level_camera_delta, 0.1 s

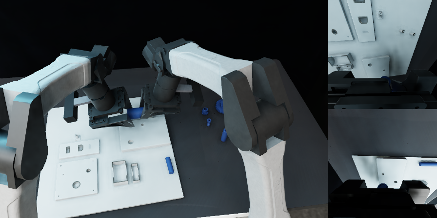R -62 609 512, -21 97 12, 14 15 -98, 29. L -95 612 498, 18 97 14, -14 -12 98, 58. Camera 707, 0 76 65, 100 0 0

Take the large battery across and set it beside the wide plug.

R500500500500500500471 L506496511504499500501
